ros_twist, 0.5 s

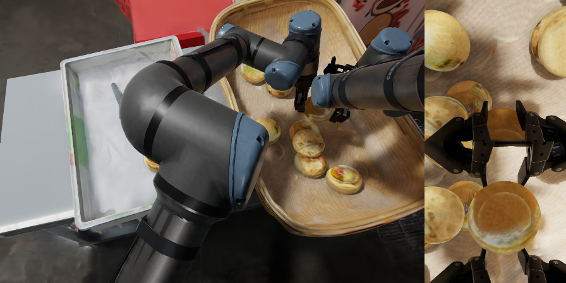R 573 -402 85, 2 7 -100, 94 -34 -1, 48. L 609 -306 86, -9 -22 -97, 94 -35 -1, 45. Camera 72 -11 894, 45 0 -89, -2 -100 -1

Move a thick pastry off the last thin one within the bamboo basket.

right_twist: {linear: {x: 0.035, y: -0.015, z: -0.034}, angular: {x: 0.00, y: 0.00, z: -0.02}}
right_gripper: {position: 0.048}
left_twist: {linear: {x: 0.036, y: -0.015, z: -0.034}, angular: {x: -0.01, y: -0.01, z: -0.01}}
left_gripper: {position: 0.045}
